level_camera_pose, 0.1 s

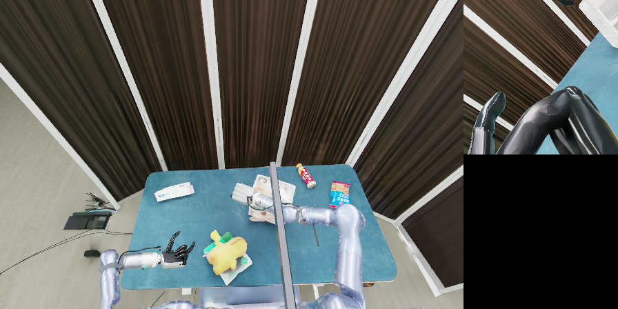R 29 1014 550, 0 99 11, -92 -5 39, 48, tips -18 90 119, -31 129 138, -33 83 83, -47 78 71, -63 78 62. L -228 1034 364, 34 2 94, 63 74 -24, 83, tips 18 77 131, 28 145 138, 35 82 82, 45 77 65, 61 80 55. Camera 1289, -2 78 63, 100 3 0
R507753387500599511408495539048t500500500i500500500m500500500r500500500l500500500 L443758341534502594563574476083t500500500i500500500m500500500r500500500l500500500

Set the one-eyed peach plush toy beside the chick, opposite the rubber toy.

R513751392502599515408496538045 L443758341534502594563574476081i500501500
